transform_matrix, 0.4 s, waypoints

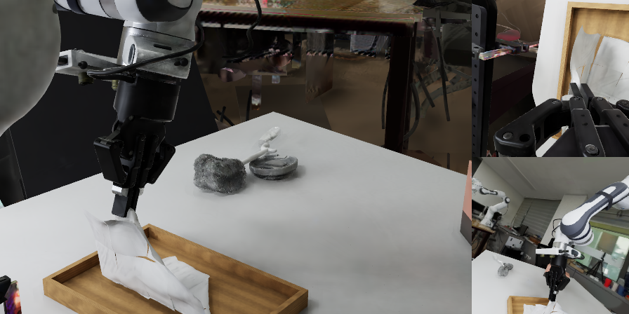R 334 263 136, -36 -9 -93, 90 25 -37, 8. Camera -115 -493 578, 59 71 -40, 77 -64 0
matrix: -0.266 0.896 -0.356 0.334 0.964 0.250 -0.092 0.263 0.006 -0.368 -0.930 0.136; gripper: 0.008

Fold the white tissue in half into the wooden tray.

matrix: -0.253 0.861 -0.440 0.401 0.967 0.225 -0.116 0.274 0.000 -0.455 -0.890 0.112; gripper: 0.001
